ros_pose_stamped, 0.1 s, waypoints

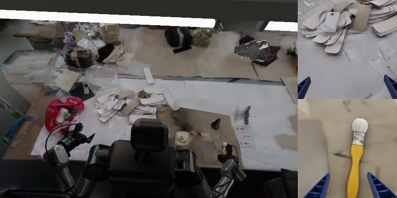R 198 -616 61, 55 -18 -81, -9 -98 15, 54. L 248 416 259, 77 -30 -57, -37 -93 -1, 101. Camera -192 -34 1362, 56 2 -83, 6 -100 1
right_pose: {position: {x: 0.1975, y: -0.6161, z: 0.0608}, orientation: {x: 0.952, y: -0.022, z: 0.293, w: 0.088}}
right_gripper: {position: 0.0539}
left_pose: {position: {x: 0.2477, y: 0.4159, z: 0.2589}, orientation: {x: 0.869, y: -0.170, z: 0.457, w: 0.081}}
left_gripper: {position: 0.1010}

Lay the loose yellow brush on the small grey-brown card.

right_pose: {position: {x: 0.2246, y: -0.6403, z: 0.0608}, orientation: {x: 0.952, y: -0.136, z: 0.272, w: 0.040}}
right_gripper: {position: 0.0543}
